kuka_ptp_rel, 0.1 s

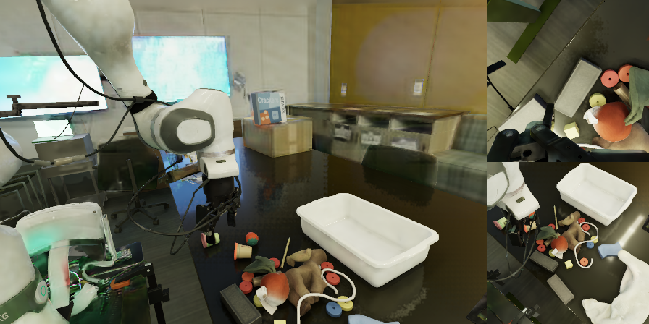R joints -7 0 18 -153 -6 150 68, 396 74 205, -5 -5 -100, 79 60 -7, 88. Camera 261 -432 555, 36 88 -30, 92 -40 -7

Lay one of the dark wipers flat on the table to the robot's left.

PTP_REL {A1 0.10, A2 2.21, A3 -1.23, A4 -0.06, A5 -1.80, A6 2.74, A7 3.87}
